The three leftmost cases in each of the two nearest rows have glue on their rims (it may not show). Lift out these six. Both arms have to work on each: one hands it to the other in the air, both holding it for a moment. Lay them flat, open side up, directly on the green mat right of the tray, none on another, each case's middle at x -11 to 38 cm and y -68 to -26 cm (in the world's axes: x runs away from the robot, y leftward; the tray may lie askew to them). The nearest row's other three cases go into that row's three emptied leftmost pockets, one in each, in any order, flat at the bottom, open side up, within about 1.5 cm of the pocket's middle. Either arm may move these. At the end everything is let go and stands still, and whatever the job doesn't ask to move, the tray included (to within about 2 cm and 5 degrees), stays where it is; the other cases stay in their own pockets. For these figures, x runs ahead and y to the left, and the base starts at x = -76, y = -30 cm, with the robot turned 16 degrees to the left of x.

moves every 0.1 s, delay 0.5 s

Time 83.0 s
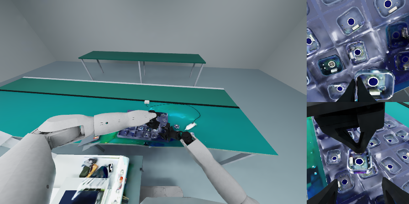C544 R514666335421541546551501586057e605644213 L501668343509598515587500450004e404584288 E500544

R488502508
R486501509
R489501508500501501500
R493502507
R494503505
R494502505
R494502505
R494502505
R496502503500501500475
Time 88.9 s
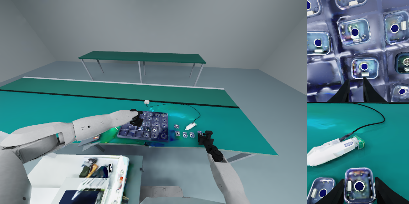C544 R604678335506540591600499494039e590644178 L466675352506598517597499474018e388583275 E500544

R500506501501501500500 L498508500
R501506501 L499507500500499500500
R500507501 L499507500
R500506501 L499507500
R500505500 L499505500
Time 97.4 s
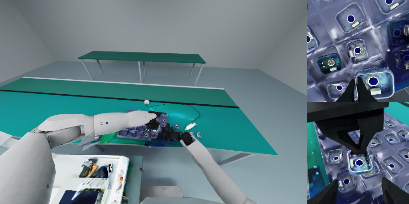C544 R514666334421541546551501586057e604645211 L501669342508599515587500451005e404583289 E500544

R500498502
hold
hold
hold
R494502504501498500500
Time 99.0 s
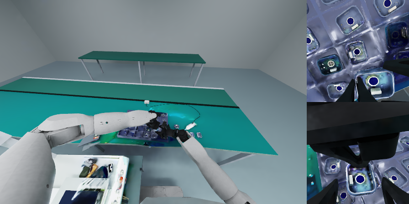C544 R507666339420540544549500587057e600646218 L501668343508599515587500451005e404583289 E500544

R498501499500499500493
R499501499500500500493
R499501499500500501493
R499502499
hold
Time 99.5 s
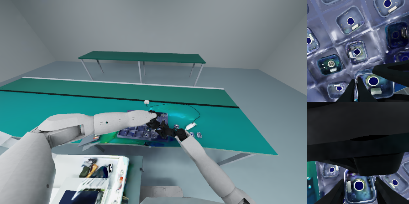C544 R506667341419540544548500588040e599646220 L501668343508598515587500451005e404583289 E500544

hold
hold
L500500499500500500514
L500499500500500500514
R508508499500502500490 L498499498500500500512
R518516499500504499490 L496498497500499500500
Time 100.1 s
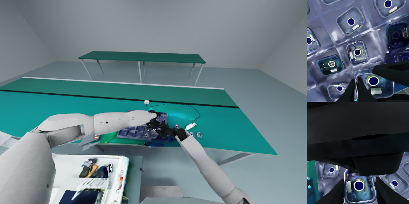C544 R506667341419540543547500588040e599646220 L501668343508598515587500451005e404583289 E500544

R531515498499507499490 L495497497
R540511497498510499490 L494498499
R544507497499511499490 L493498500500498500500
R540505495500511499490 L494497499
R539506494499511499490 L495497498
R539506494499510500490 L494497499501498501500
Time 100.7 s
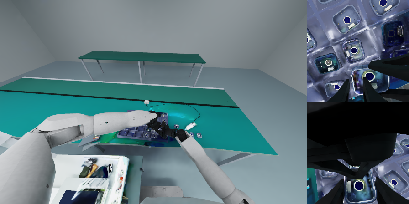C544 R508668340420538546550500587040e599646218 L502667341509598515587499450018e404583289 E500544

R540505495499510499490 L494498499
R540505496499511499490 L495498498
R539504495500510499490 L495498499
R538505494499510499490 L493501498500498500500
R539504495499510500490 L491503496
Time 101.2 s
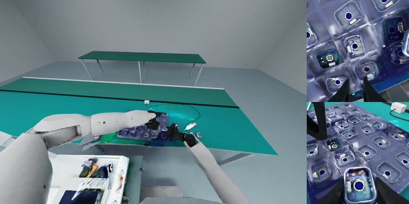C544 R527670340430539560565500576040e603645206 L501666340509599514587499452018e402582288 E500544

R539504496500511500490 L490505495500497501500
R539504496500511499490 L490506494500497501500
R538504494499510499490 L491507494500497500500
R537503495499510500490 L491508492
R538504496499511500490 L490509492500497501500
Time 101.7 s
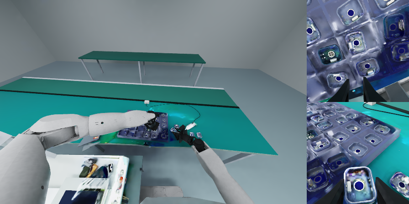C544 R546671339443539572578500562040e606643195 L499665339509598515588499453018e400581287 E500544

R538504496500511500490 L490508493500497501500
R537504495500510500490 L491508493
R538503496499510500490 L490508493500498500500
R538503496499511500490 L490508493500497500500
R538502496500511499490e490502490 L490508492499497500500
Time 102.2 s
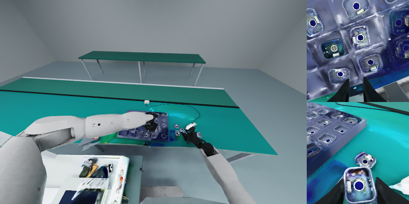C544 R566671338457540581589500547040e606641187 L496666337509598516590499456018e397581284 E500544

R537503495500510500490 L493509494e496510491
R537504496499511500490 L494511497e498512492
R538504496499511500490 L495514496500498501500
R539503496500511500490 L494514495
R539505496499511500490 L495513497
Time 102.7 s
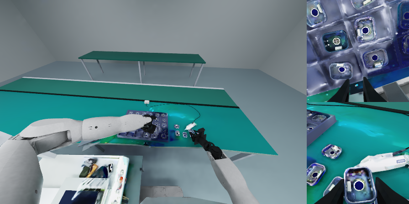C544 R585672337473539588596500529040e604641181 L493668334508598516592499460018e395583282 E500544

R538505496499511500490 L495512499
R536510497499511500490 L495512499500498501500
R534516497499510499490 L495512499
R529518497499509500490 L496512498
R520511498500506500490 L496509499e500510494
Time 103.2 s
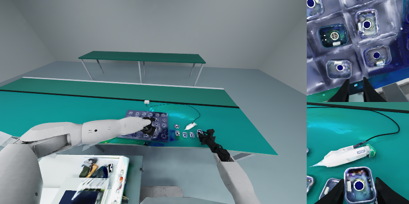C544 R604672335490539592599500511040e600641178 L492672332508598516592499461018e394586279 E500544

R511511500501504500490 L497508499e500510494
R504514501 L497510497
R503515501 L495510497499499501500
R503514500 L496507499
R502510500500501499490 L497506499
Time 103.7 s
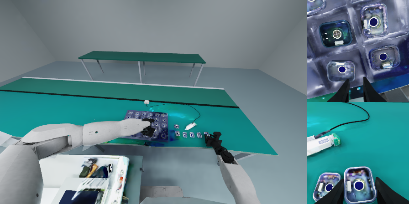C544 R619679333505541591600500494040e597642177 L491675332507598517593500463018e394587278 E500544

R502508501 L497506499
R502508500 L497506499
R502508501 L497506499
R503508501499501499490 L497506499
R502506501 L497505499
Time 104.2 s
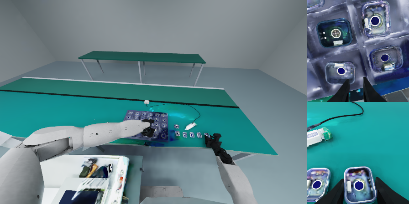C544 R621684333508540591600500491040e595643178 L490677332507598517593499464018e394590277 E500544

R501505500 L498504500
R501504499 L498504500
R501504499 L498504500
R501504499 L499503500
R501504499 L499502500
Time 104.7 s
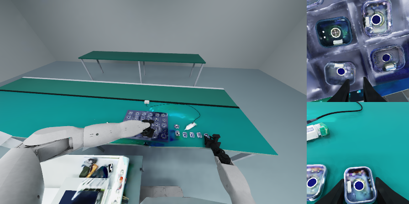C544 R622687333509539591600500490040e594643179 L490678331507598516593499464018e394590277 E500544

R501503499
R501503498
R501503499
hold
hold
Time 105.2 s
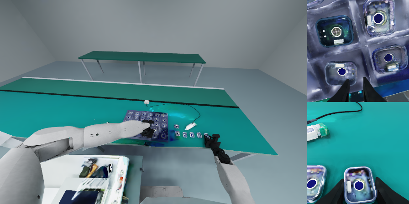C544 R622687334509539591599500490040e594644180 L490679331507598516593500464018e394590277 E500544

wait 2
L500502500500501500500
L500503499500503500500
L500505499
L500507499
L500507500
L501508498
L502509498
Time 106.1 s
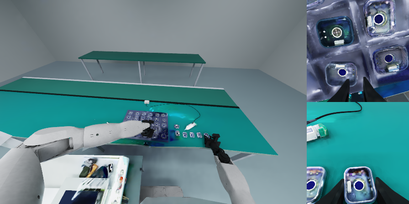C544 R622687334510539591599499490040e594644180 L490679332507598517593500463018e394590277 E500544

L501508499
L501508499
L501508499e502509496
L501507499e502509495
L501506497
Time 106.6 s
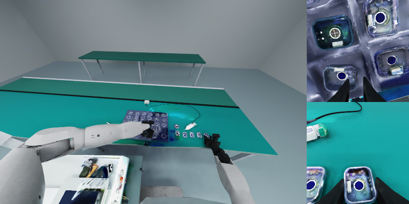C544 R622687334510539591599499490040e594644180 L489682332507598517592500462018e395591276 E500544

L501503497
hold
hold
R500500500500500500514 L501501500500501500483
R500500500500500500512 L501501499500501500483
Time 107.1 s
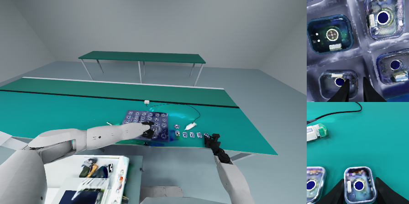C544 R622687334510539591599499490040e594644180 L490685332507598517593500462018e396594275 E500544

R500484499501500500509 L502501500499500499494
R499467500 L502500500499500500495
R498466500 L502500501500500500496
R500465495 L502497502500500500496
R499465488 L501494502
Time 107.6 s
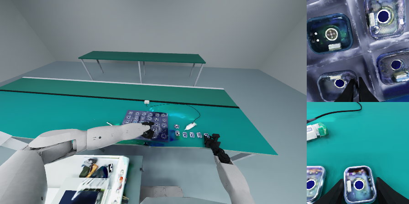C544 R622687334510540591599499489046e594644180 L489685332507598517592500462006e396594275 E500544

R499462483 L500493501
R499476490 L500496501
R498478489 L500492501
R498476484 L500488502
R499477490 L497475502500499499496
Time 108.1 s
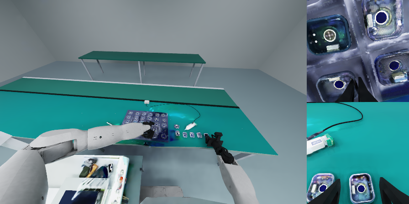C544 R621676332509541591599500490051e594642176 L490685332507598516592500462005e396594276 E500544

R499491496 L493465503501497500496
L490468505502496500496
R499496502 L479480507502496500496
R499495502 L467490506501495500496e479483489
R499495502 L458493507500494501496e476482485
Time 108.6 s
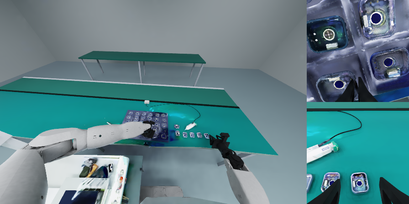C544 R621664324509540591599499490051e595639169 L491682331507599515592499462005e396593276 E500544

R500497502 L470496505500496501496
R500498502 L474494508501496500496
L471497506501496499496
L462498505501495500496
L467499505501496502496
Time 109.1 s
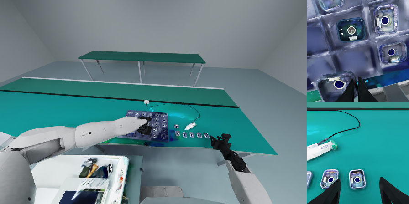C544 R621664323510541591599499490051e595639167 L483671332507599515595499467005e389586274 E500544

L470499505500496501496
L469499506500496500496
L461498507501495500496
L467498507502495502496
L467498506501495501496
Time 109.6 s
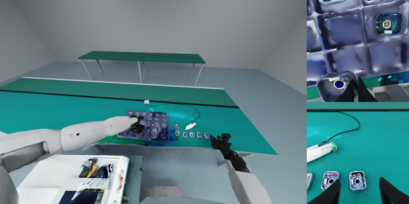C544 R621664323510540591599499490051e595639167 L468670334506599516597499475005e381582267 E500544

L469498506500496500496
L466498506501496500496
L467499507501496502496
L475504505501496501496
L484507504
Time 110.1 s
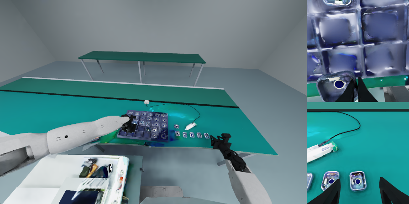C544 R621664323510540591599499490051e595639167 L454670336504599516598499481005e375578260 E500544

L489509502
L489508502500498500496
L490507502
L491506502
L492506501501498501496
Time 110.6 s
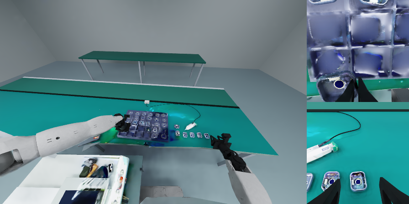C544 R621664323510540591599499490051e595639167 L442670338503599517599499486005e372576256 E500544

L491506501
L491507501
L492505501
L494502501e499505495
L497501500e499504496
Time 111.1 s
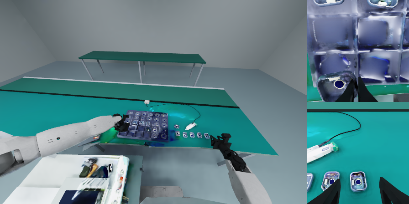C544 R621664323510540591599499490051e595639167 L440673339504598517599498488005e372576255 E500544

L497503498
L496503497
L496499501
L497499501
hold
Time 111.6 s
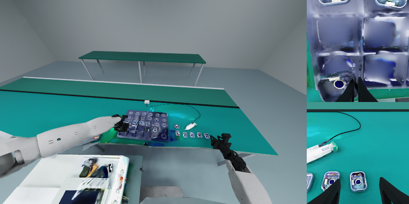C544 R621664323510540591599499490051e595639167 L438674340503598518599499489005e371577255 E500544

hold
hold
hold
L500508500500506500496
L499515499500512500496
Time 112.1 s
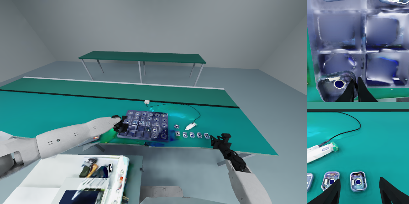C544 R621664323510540591599499490051e595639167 L437675339503598517599499489005e371578254 E500544

L498519497499515500496
L498520496499515500496
L501518498499509500496
L502516499
L504513499
L504511498e504511499
L503508499500500499514e502509498
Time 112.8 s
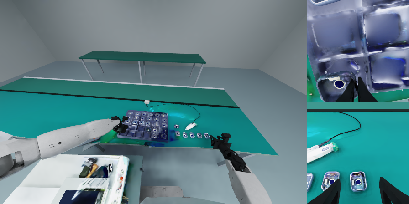C544 R621664323510540591599499490051e595639167 L435679339506598518596500473005e371578254 E500544

L502508496499500500505
L502490495
L503468500500499500500
L519469499500498498500
L527478501501497499500
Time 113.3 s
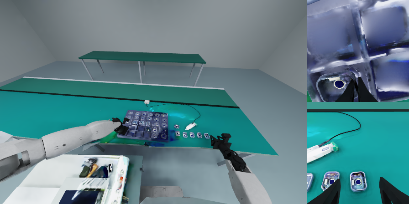C544 R621664323510540591599499490051e595639167 L435684340506598518595500468006e372580254 E500544

L535489496
L545496492499499498500
L546498493
L545500495500499499500
L531500496
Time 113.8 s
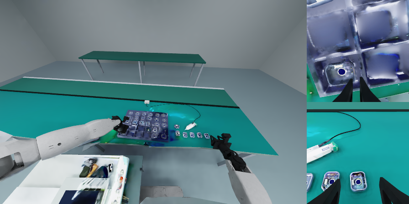C544 R621664323510540591599499490051e595639167 L437676339505598517596501471009e372579254 E500544

L531500496499499498505
L534499495500498499505e514504518
L541499495500498499500e517506521
L534498496
L534495500501500498500
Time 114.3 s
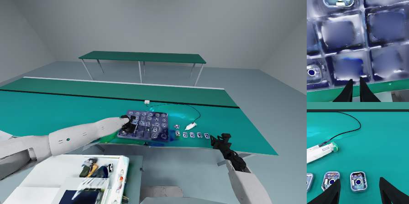C544 R621664323510540591599499490051e595639167 L455673337504598517597501474009e377582260 E500544

L534497498500498500500
L541498495499498500500
L534499496
L532496499501500499500
L532495500501497499500
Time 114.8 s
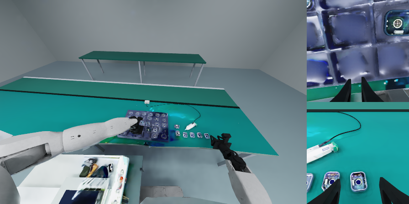C544 R621664323510540591599499490051e595639167 L469673335504599516597499477013e383585267 E500544

L540493500
L535490505
L534491505502500499500
L532497501501497500500
L532501497
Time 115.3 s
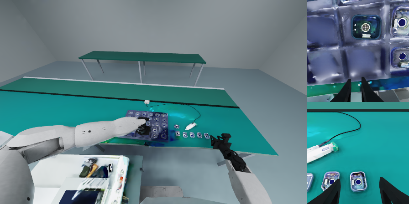C544 R621664323510540591599499490051e595639167 L482673332503599515598500481013e390584276 E500544

L533494501501500499500
L521503501
L510511499
L505515497
L505515496
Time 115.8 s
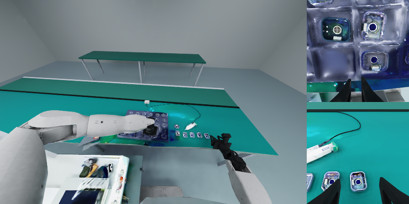C544 R621664323510540591599499490051e595638167 L497672331503599516599500485013e400576289 E500544

L507511497500499500500e506514497
L507508498e505513497
L505509496
L503510496
L504508498
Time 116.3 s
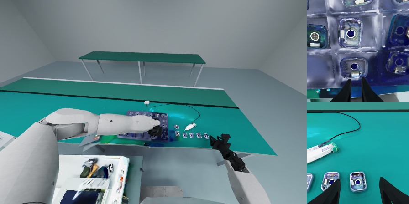C545 R622671325511540591599499489051e595644169 L505682335503599517599500485013e408585296 E500544

L505506499
L504503498
L503501498e501505498
L502500499e500504498
L501502497
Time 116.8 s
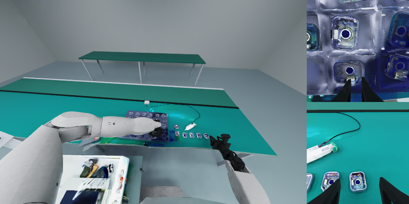C545 R622671325511540591599499489051e595644169 L507686334503598517599500486013e410589295 E500544

L500501498
hold
hold
hold
L502501500
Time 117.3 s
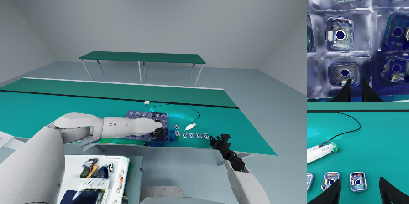C545 R622671325510540591599499489051e595644169 L508687334503598518599499486013e411591295 E500544

L504501501500502500500
L504503502
L504505501
L502505499e501511494
L501506498e500513492
L500508496
L498508498
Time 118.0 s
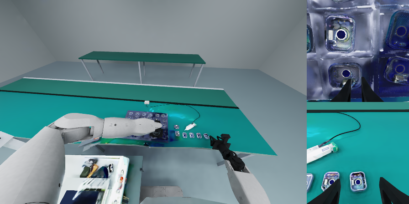C545 R622671325511540591599499489051e595644169 L508688334503598517599500485013e411591295 E500544

L499506501
L500505501
L500505500e500510493
L501503498e500510494
L501502496
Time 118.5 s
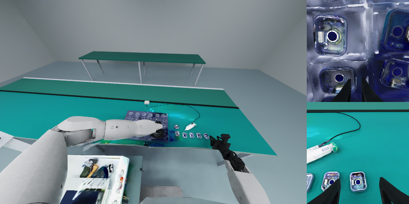C545 R622671325511540591599499489051e595644169 L509691334504598517599499484013e413595293 E500544

L499502497
hold
hold
L499499499500500500487
L500500500500501500487
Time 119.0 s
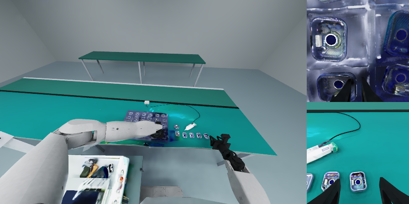C545 R622671325511540591599499489051e595644169 L510693335504598518599499484013e413598292 E500544

L501499499
L501498500
L500494501
L500490501
L500486501
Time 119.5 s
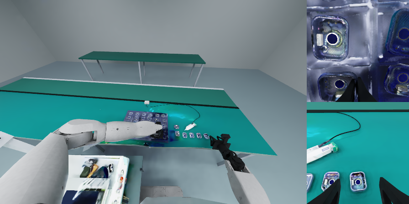C545 R622671325511540591599499489051e595644169 L509693335503598518599500484004e413598292 E500544

L501482504
L498467507
L493455506501498500497
L479460510e480462505
L468471514503498500497e471478490
L459485510502497500497
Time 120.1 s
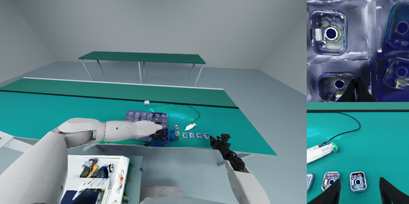C545 R622671325511540591599499489051e595644169 L509692333504599516598499483004e412595293 E500544

L471498501
L474499499e479506481
L472496503e477511476
L464498501500499500497
L468505498499497501497
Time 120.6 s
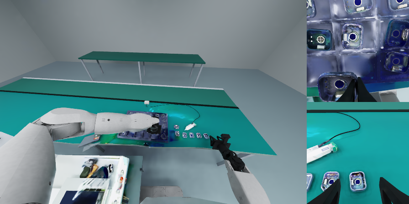C545 R622671325511540591599499489051e595644169 L502677337504598518599499484004e405583294 E500544

L471501501e481509477
L472496505e480513473
L463500501
L466506495498498501497
L470502499e485504479
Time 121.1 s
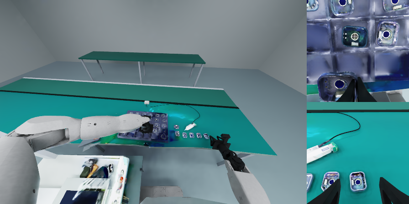C545 R622671325510540591599499489051e595644169 L486677337503598517599500486004e393584285 E500544

L472496505501498500497e485504479
L468499503
L469503498
L478505501
L485507502
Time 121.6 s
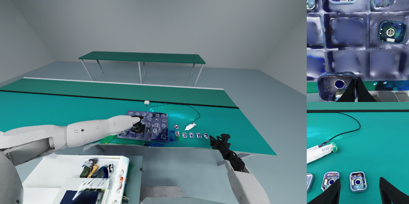C545 R622671325510540591599499489051e595644169 L472677338503599517599500487004e384586274 E500544

L489508502
L491507500
L491505501e498505493
L491504502e498505493
L492506500
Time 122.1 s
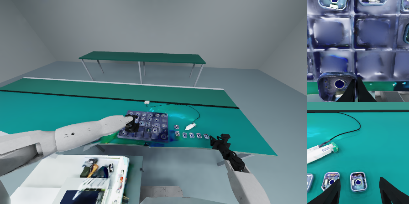C545 R622671325510540591599499489051e595644169 L460677340503598517599499489004e379586267 E500544

L492506499
L493504501
L494502501
L497500500
hold
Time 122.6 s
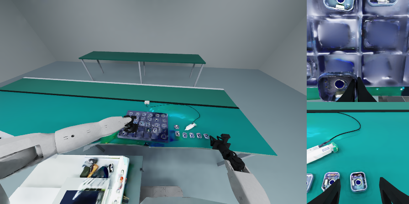C545 R622671325511540591599499489051e595644169 L457680341503598518599499489004e379588266 E500544

hold
L499499501
L499499501
hold
hold
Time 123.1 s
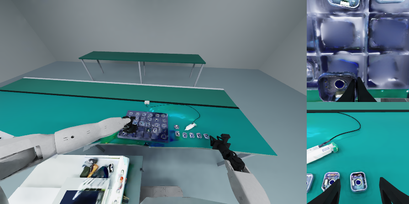C545 R622671325511540591599499489051e595644169 L455682340503598517599499489004e378589265 E500544

hold
L501512500
L503526500500501500497
L501527499
L506520497
L505510500
L503506502e504509498
L502503502501500500514e503507497
L502504498500500500507
L502489495
L502470499499502500500
